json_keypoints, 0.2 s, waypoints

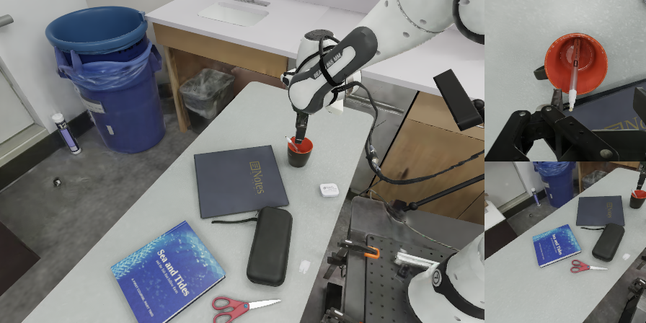R 405 -419 159, 1 -9 -100, -12 99 -9, 70. Camera 370 341 809, 20 -65 -73, -96 -29 0
{"arm": {"points": [404.4, -409.0, 278.1, 410.8, -464.2, 162.6, 399.6, -374.8, 154.6]}}

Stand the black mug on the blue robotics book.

{"arm": {"points": [387.5, -398.7, 248.2, 395.6, -437.9, 131.5, 384.2, -381.9, 126.0]}}
